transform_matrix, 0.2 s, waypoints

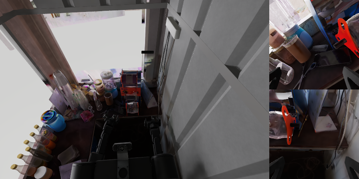R 447 -229 147, 92 0 -38, 1 -100 2, 99. L 522 133 156, 97 -18 -19, -25 -83 -50, 99. Camera -100 -62 1188, 67 -2 -75, -7 -100 -3
right matrix: 0.382 0.013 0.924 0.447 0.022 -1.000 0.005 -0.229 0.924 0.019 -0.382 0.147; gripper: 0.099
left matrix: 0.066 -0.252 0.966 0.522 -0.526 -0.831 -0.181 0.133 0.848 -0.496 -0.187 0.156; gripper: 0.099

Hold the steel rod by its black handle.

left matrix: -0.129 -0.350 0.928 0.557 -0.761 -0.564 -0.319 0.089 0.635 -0.748 -0.194 0.136
